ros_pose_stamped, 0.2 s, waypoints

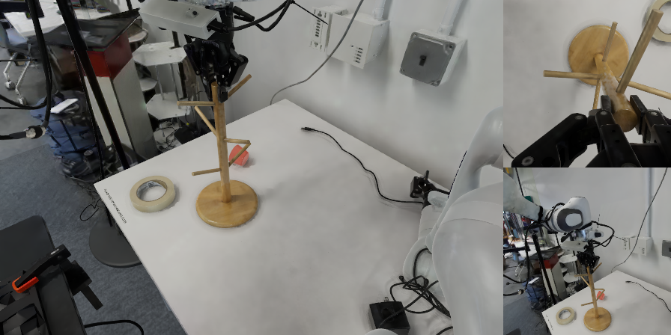R 591 66 327, -1 0 -100, -27 96 0, 24. Camera 297 -410 631, 46 58 -67, 78 -62 0
pose: {position: {x: 0.5905, y: 0.0663, z: 0.3272}, orientation: {x: 0.135, y: -0.991, z: -0.001, w: 0.002}}
gripper: {position: 0.0238}

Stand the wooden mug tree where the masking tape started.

pose: {position: {x: 0.5911, y: 0.0640, z: 0.3272}, orientation: {x: 0.135, y: -0.991, z: 0.000, w: 0.002}}
gripper: {position: 0.0000}
